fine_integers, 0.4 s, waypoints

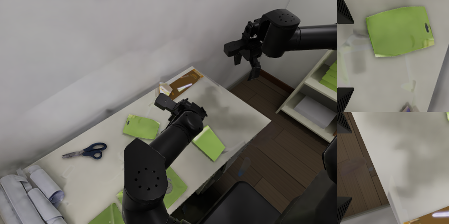R 472 -371 164, -5 -13 -99, 93 -38 0, 108. L 541 37 44, 37 7 -93, 33 -94 6, 107. Camera 210 320 775, 44 -37 -82, -65 -76 0
47164,-37096,16403,25399,17024,-1776,10780,54054,3654,4350,-30291,-5398,-6001,10739

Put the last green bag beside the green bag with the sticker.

47172,-37089,16410,25387,17037,-1778,10780,63738,14583,4066,-28724,-10036,-6753,10778
